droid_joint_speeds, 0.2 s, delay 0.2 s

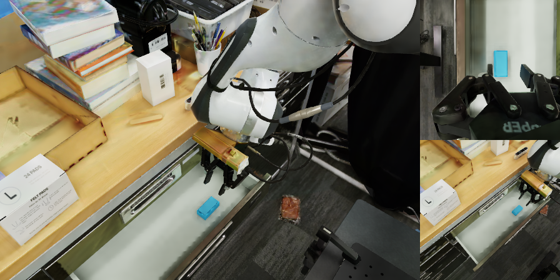R joints -8 32 -1 -127 49 148 33, 511 -27 210, 4 41 -91, 100 3 6, 46. Camera 165 355 935, 47 -50 -73, -73 -69 0

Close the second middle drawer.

[-0.57, -0.12, 0.09, -0.42, 0.88, 0.05, -1.53, 0.68]
